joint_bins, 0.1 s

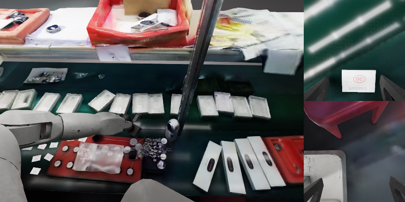R joints 30 -10 -3 77 -6 -31 6, 207 -328 -149, 29 1 -96, -1 -100 -1, 89. L joints 28 57 -72 -80 86 32 -20, 478 391 15, 25 -2 -97, -10 -99 -1, 69. Torso joints -113. Base. Head 26 52. Camera 126 78 912, 55 28 -78, 44 -90 -1

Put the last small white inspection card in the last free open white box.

128 128 128 128 128 128 128 253 128 128 128 129 128 128 128 196 128 128 128 128 128 128
